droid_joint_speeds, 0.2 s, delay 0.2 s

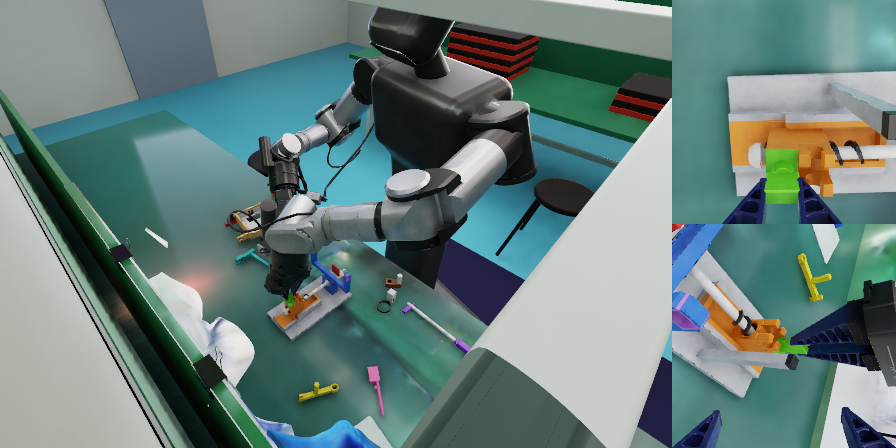R joints -14 -41 13 -107 -84 58 137, 378 -76 169, 24 81 -53, 37 43 82, 69. L joints -86 35 -86 -68 94 60 117, 443 41 106, 4 -21 -98, -98 -19 0, 19. Camera 644 618 871, -39 -65 -65, -86 51 0

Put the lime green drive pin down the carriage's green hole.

[0.00, 0.00, 0.00, 0.00, 0.00, 0.00, 0.00, 0.32, 0.01, 0.00, 0.01, 0.01, 0.00, 0.00, 0.01, 0.67]
